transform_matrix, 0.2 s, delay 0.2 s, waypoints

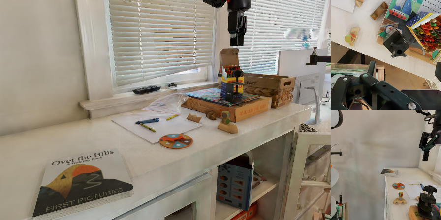R 409 -308 261, -3 0 -100, 5 -100 0, 87. Camera 188 450 259, 55 -78 -29, -82 -57 -3
matrix: 0.998 0.046 -0.031 0.409 0.046 -0.999 0.000 -0.308 -0.031 -0.001 -1.000 0.261; gripper: 0.087

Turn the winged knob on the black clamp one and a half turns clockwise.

matrix: 0.999 0.034 -0.031 0.409 0.034 -0.999 0.002 -0.308 -0.031 -0.003 -1.000 0.261; gripper: 0.088
